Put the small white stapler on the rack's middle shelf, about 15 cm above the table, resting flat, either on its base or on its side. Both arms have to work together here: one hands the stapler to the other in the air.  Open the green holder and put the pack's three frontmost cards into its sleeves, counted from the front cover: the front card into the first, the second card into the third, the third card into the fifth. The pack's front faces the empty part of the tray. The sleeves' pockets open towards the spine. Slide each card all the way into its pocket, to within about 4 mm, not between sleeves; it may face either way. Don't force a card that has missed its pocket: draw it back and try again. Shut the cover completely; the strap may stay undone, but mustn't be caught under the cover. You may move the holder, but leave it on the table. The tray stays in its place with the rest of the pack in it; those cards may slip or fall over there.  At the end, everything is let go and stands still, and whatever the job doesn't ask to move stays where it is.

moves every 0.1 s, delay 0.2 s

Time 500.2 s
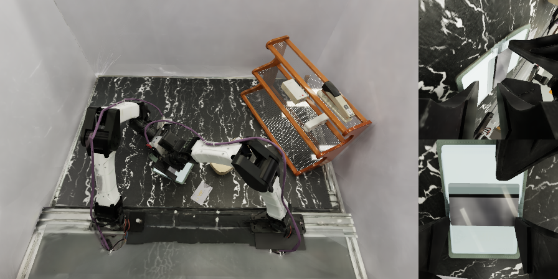C559 R464729352455587521544501590085 L455727364571562466558422477022

R493499503501500503500 L498501503
R493498504501500503500 L498501503
R493498504501500503500 L499501503
R493499503501500503500 L499501502
R493498503501500503500 L499501502
R493498503501500503500 L498501503
R493499503501500503500 L498501503
R493498503501500503500 L499501502
R493499503501500503500 L499501502
R493498503501500503500 L499501502
R493498503501500503500 L498501503
R493499503501500503500 L498501503
R494498503502500504514 L499501503
R495498502502500504507 L499501502
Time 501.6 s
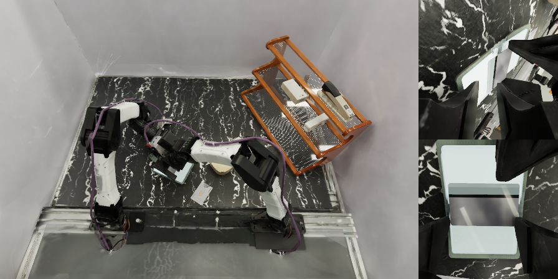C559 R464729352455587521544501590085 L455727364571562466558422477022

R495499502502500504506 L499501502
R504501498 L499501503
R510505494 L499501503
R513508493498500497500 L499501503
R514510492497500496500 L499501503
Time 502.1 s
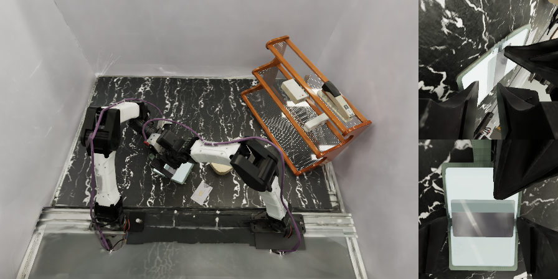C559 R459727355448582525544500590091 L455727364571562466558422477022

R515511492497500496500 L499501503
R515510491497500495500 L499501503
R516510491497500495500 L499501503
R517510491496500494500 L499501503
R517511490496500494500 L499501503
